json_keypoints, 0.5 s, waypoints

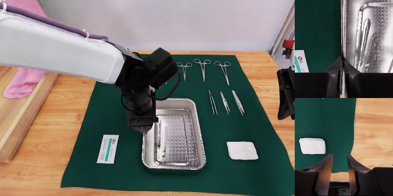R 254 -349 119, 36 1 -93, 2 -100 -1, 28. L 260 12 43, 35 -7 -93, -2 -100 7, 5. Camera -69 -10 494, 71 2 -70, 2 -100 -1
{"right": {"points": [210.8, -351.1, 231.2, 253.4, -325.3, 119.4, 254.1, -373.3, 118.9]}, "left": {"points": [218.1, 19.6, 155.2, 260.3, -1.0, 44.1, 260.7, 24.1, 42.4]}}

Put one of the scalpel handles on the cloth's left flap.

{"right": {"points": [210.7, -351.1, 231.1, 253.4, -325.1, 119.4, 254.2, -373.5, 118.9]}, "left": {"points": [218.2, 19.1, 156.0, 261.5, -7.0, 45.5, 261.8, 31.8, 43.3]}}
